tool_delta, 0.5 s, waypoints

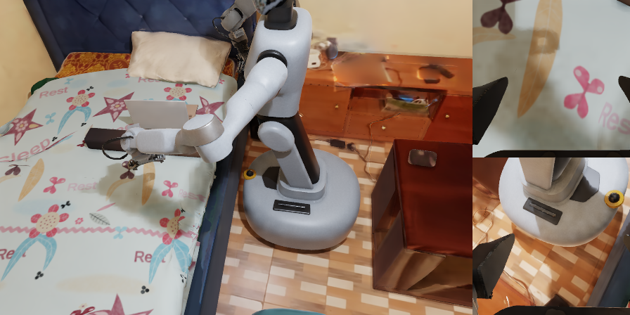R 24 1086 1469, 34 80 -49, -93 22 -29, 97. L -424 1112 963, -14 90 42, 95 0 32, 98. Camera 1489, -5 75 66, 100 6 0

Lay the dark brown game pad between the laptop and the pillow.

R518350550525510485501 L500500500
